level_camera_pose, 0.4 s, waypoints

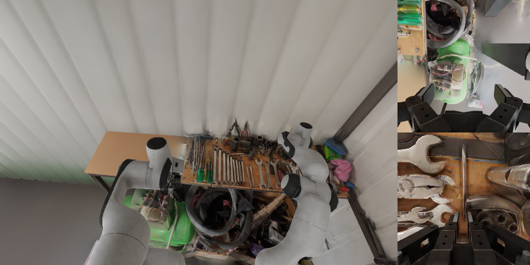R 646 1119 753, 0 100 -1, 7 1 100, 11. L -143 842 403, 1 100 0, -6 0 -100, 85. Camera 1146, 1 75 66, 100 -1 0
R662780438500600499507501600011 L464711351501600500494500400085

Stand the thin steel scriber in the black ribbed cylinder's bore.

R661781438500600499507501600011
